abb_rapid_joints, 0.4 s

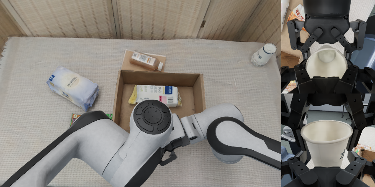R joints -90 73 75 -153 -9 134 -149, 321 -35 169, -33 90 -30, 94 34 0, 85. L joints -13 -13 -29 -145 -9 133 -10, 324 -44 206, 0 1 -100, -94 -34 0, 63. Camera 215 -27 876, 41 1 -91, 2 -100 0
T_ROB_R: MoveAbsJ [-90.2,73.0,75.4,-152.8,-8.8,134.3,-148.5], vmax, fine, tool0;
T_ROB_R: g_MoveTo 84.9;
T_ROB_L: MoveAbsJ [-13.2,-13.5,-29.2,-145.4,-8.6,133.0,-10.4], vmax, fine, tool0;
T_ROB_L: g_MoveTo 63.1;

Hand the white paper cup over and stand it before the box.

T_ROB_R: MoveAbsJ [-90.5,74.4,75.1,-152.5,-9.8,134.1,-147.8], vmax, fine, tool0;
T_ROB_R: g_MoveTo 85.0;
T_ROB_L: MoveAbsJ [-13.2,-13.4,-29.1,-145.4,-8.6,133.0,-10.4], vmax, fine, tool0;
T_ROB_L: g_MoveTo 63.0;
